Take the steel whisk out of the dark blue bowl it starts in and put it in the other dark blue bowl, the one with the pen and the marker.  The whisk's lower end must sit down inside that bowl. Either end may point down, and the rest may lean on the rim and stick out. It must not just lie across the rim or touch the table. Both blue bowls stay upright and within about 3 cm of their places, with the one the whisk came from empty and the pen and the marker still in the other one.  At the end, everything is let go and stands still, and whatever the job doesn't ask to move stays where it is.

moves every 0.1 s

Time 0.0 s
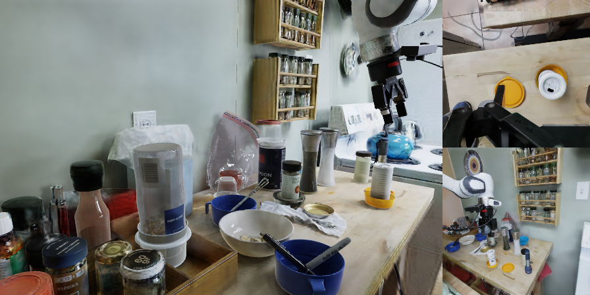C511 R615520440528595488425514435088e653414351

R485502497499493501494
R471504493499486503494
R468504493499485503500
R461505491499483504495
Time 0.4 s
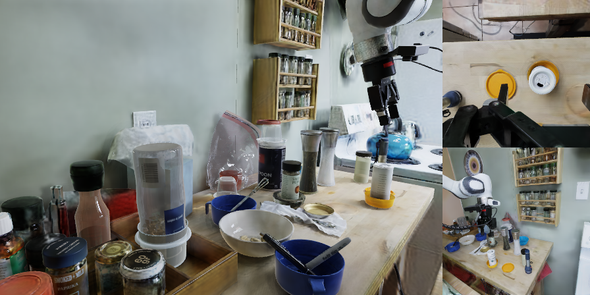C511 R609521438528596491432513428081e653414352

R457506490498481505495
R463506491498483505500
R460506490497482506495
R458506490497480506495
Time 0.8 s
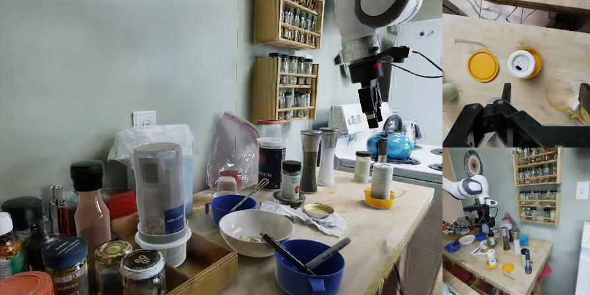C511 R598522435526597495446510416073e652413353

R463505492498483505500
R460505492498482505494
R456505491497480506494
R461503493497483505500
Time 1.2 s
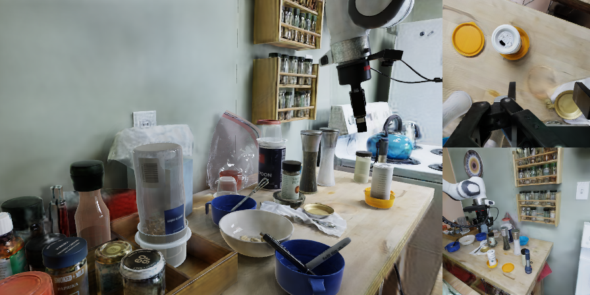C511 R587524432522597498462506408065e651413355

R458503493497482505495
R454503493497480505495
R459502494498483505500
R457503493497482505495
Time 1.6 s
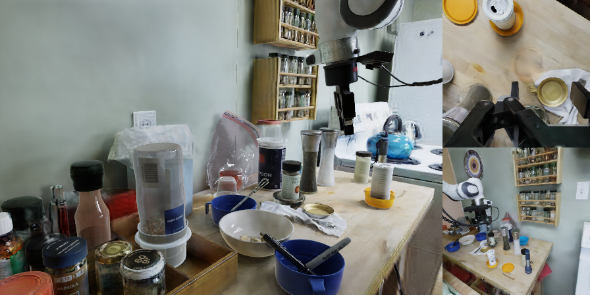C511 R576526429519598500479504402060e648413358

R454503493497480505495
R460503494497483504500
R456503493497482504494
R453504493497480505494
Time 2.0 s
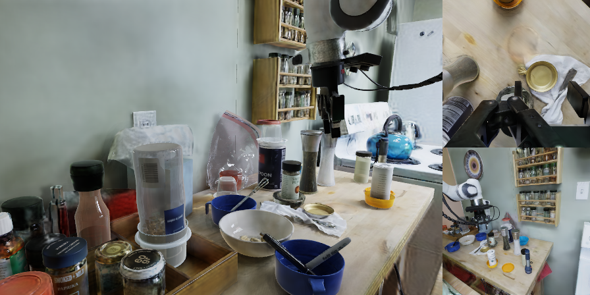C511 R566527427515599502497502400052e644412361

R458503494497483505500
R456503493497482505495
R453504492497480505495
R458503493497483504500
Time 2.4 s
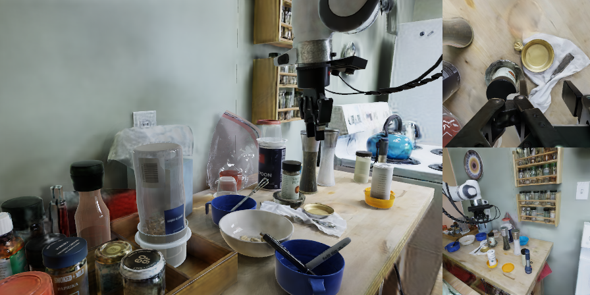C511 R555528424511599502516501401044e639412364

R455504492497482504500
R452505492497480505500
R458504494497483505500
R456509494497482505500
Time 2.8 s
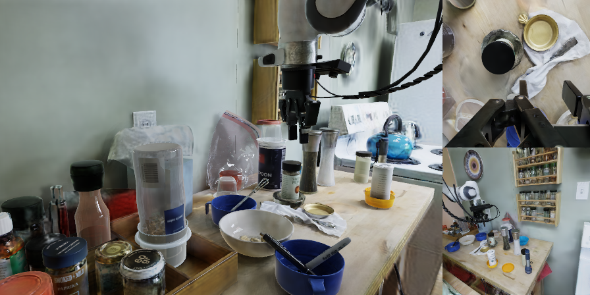C511 R544530421506600502533500406044e634413367

R454512494497480505500
R459512495497483504500
R459518495497485504500
R458522497497487504500
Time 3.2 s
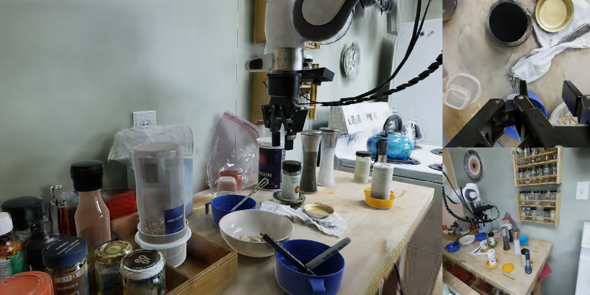C511 R534534419503600502548500412044e627414370

R459524497498488503500
R464525499498492502500
R469523499498495502500
R474520501498497502500
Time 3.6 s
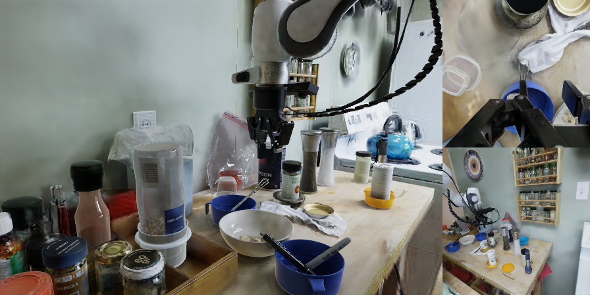C511 R526541419502600501555500416044e619417374

R478516501
R481513501
R483510500
R484508500
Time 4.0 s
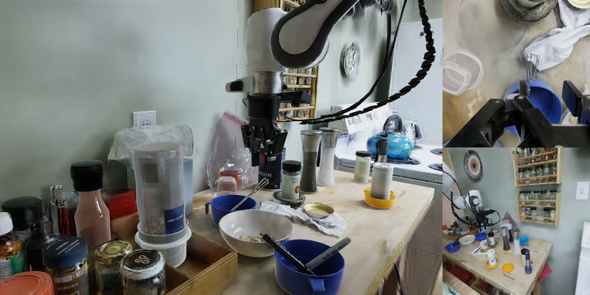C511 R523546419501600501555500417044e614419376

R485507500
R486507500
R486507499
R487505499
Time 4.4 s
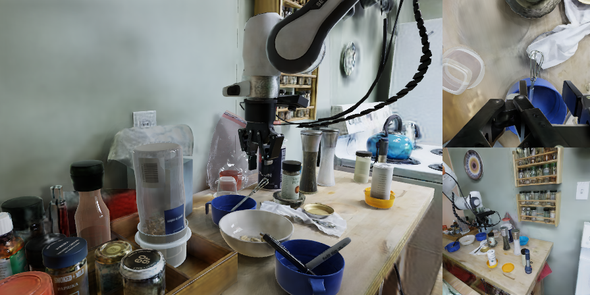C511 R521548419501600500556500417044e612420377

R489503499
R490500499
R491499500
R492498500
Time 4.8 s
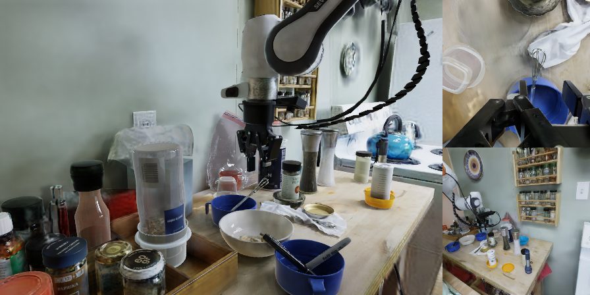C511 R520549419501600500556500417044e611420377

R492499499
R493499499
R495500499
R498501500
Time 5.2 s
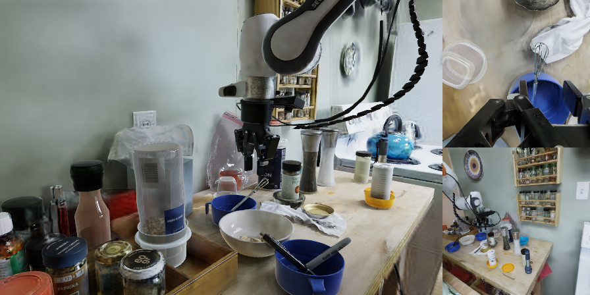C511 R518549419500600500556500417044e611420378

hold
hold
hold
hold
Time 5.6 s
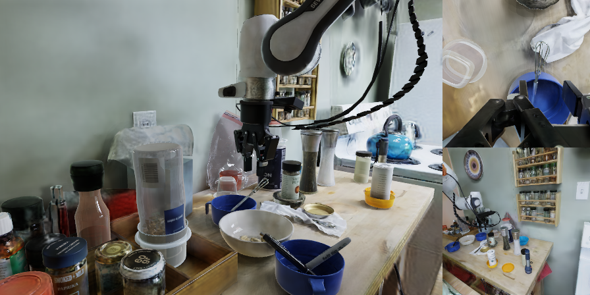C511 R518549419500600500556500417044e610420378

hold
R501510501500501500488
R502520502500501500488
R503526502500501500491
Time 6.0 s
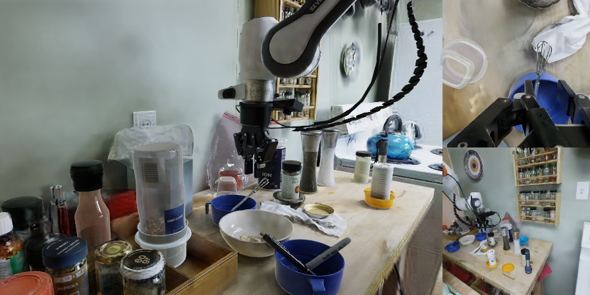C511 R518551419500600499556500417032e609421378

R504526501
R505523501
R505518500
R505514500
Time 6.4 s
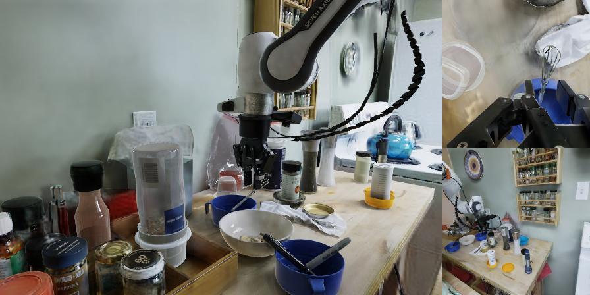C511 R517558419500600499556499417032e605423380

R505512500
R506511500
R506511500
R506511500
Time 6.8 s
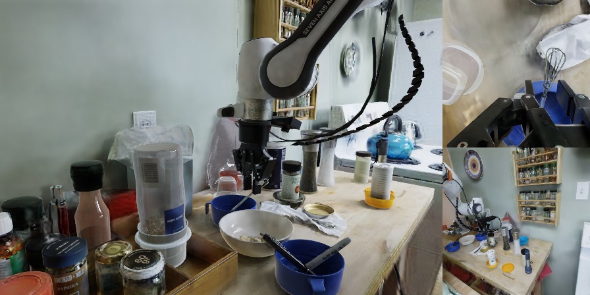C511 R517561419500600499556499417032e604425381

R506509500
R506507500
R506504501
R506502501
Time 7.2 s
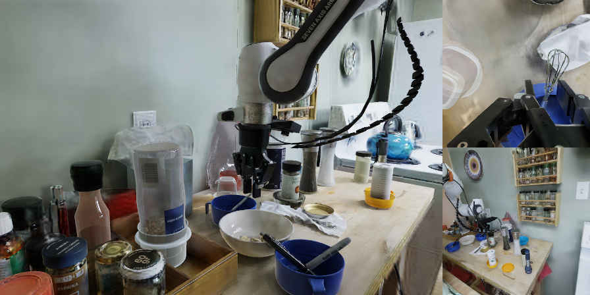C511 R517563419500600499556499417032e603425382

R506501501
R506500500
R506500500
R506500500
R505500500
R504499501
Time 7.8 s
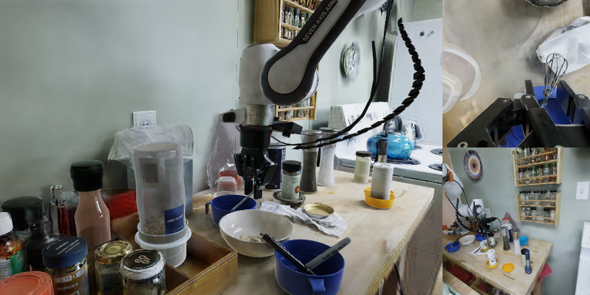C511 R518564419500600499555499417032e603425382

R503498501
R502497501
R502497501
R502497501
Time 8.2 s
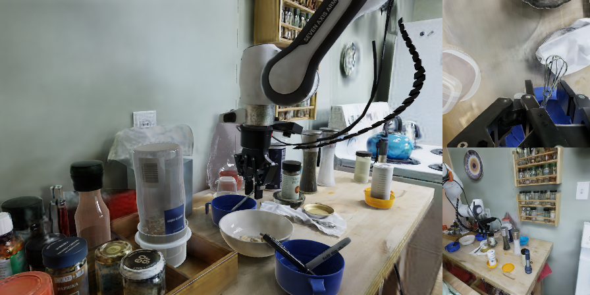C511 R518564419500600499556499417032e603425382

R502497500
R501498500
hold
hold
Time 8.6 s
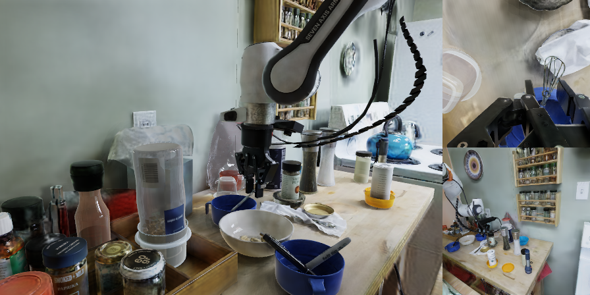C511 R519563419500600500555500417032e604425382

hold
hold
R500501499500500499468
R500501499500500499468
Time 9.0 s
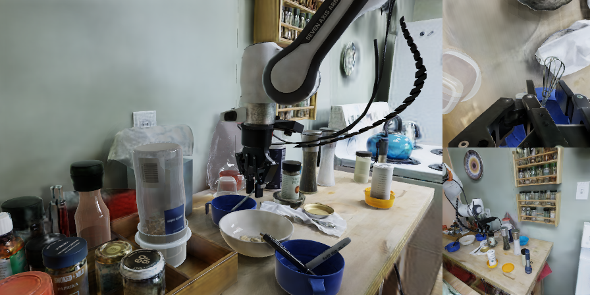C511 R519563419500600500555500417024e604425382

R500501499500500499471
R500501499500500499481
R500501499500500499491
R500501499500500499491
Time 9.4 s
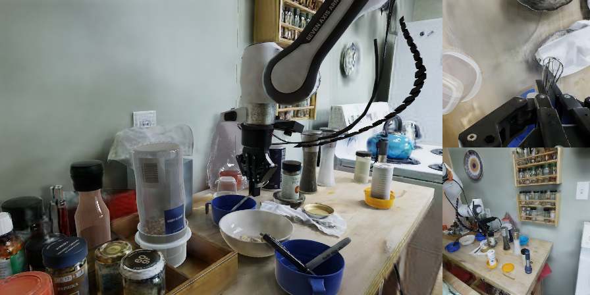C511 R519563419500600500555500417009e604425382

R500501499500500499491
hold
hold
hold
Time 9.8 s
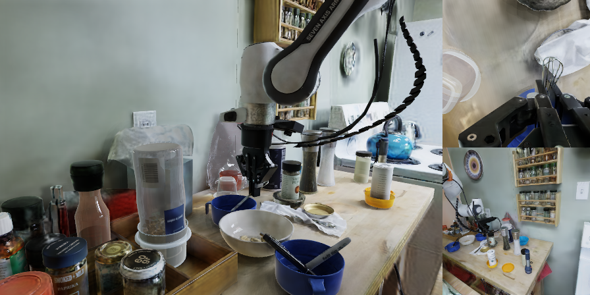C511 R519563419500600500555500417009e604425381

hold
R502479502
R505458505
R508438504
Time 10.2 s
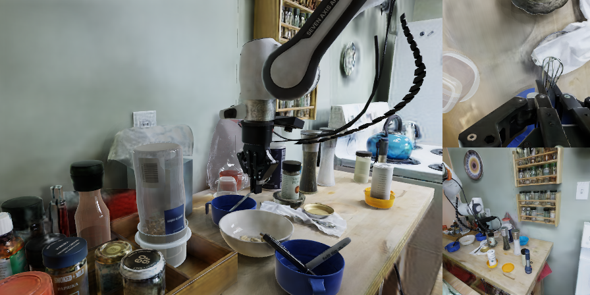C511 R520559419502600500555499416009e606423380

R510424503
R514433489500501503491
R517448476500502503491
R518466467499503503491
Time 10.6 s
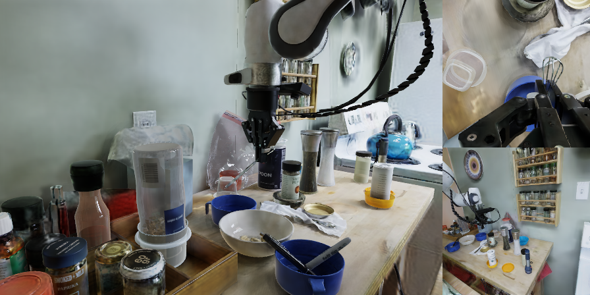C511 R523540418502600501554500416009e617417374

R519483455498503502491
R519493450498504502491
R518498448498504503491
R518499448498504503491
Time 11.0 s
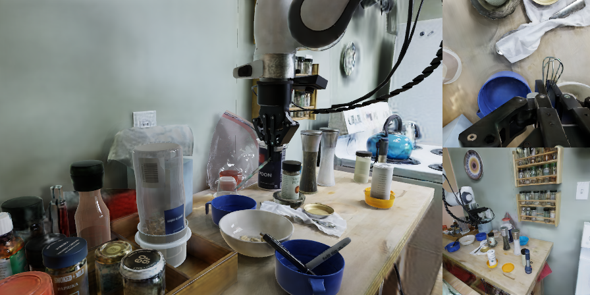C511 R528538405504600501552499414009e624415369

R517498449498504504491
R515497453499504504491
R510497465499504505491
R508497470499503505491
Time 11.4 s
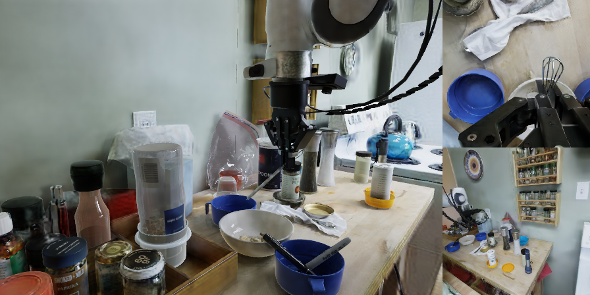C511 R533538393505600501549499413009e630413364

R506497475499502505491
R504498476499502505491
R503498478499502505491
R501498480498502506491
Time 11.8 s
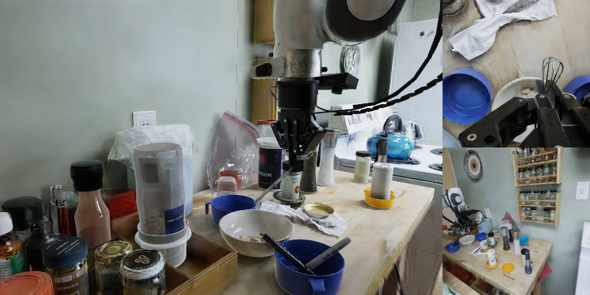C511 R536538388505600501548499413009e633413362

R500498482498502506491
R500498484498501505491
R500498485499501505491
R499498485499501505491
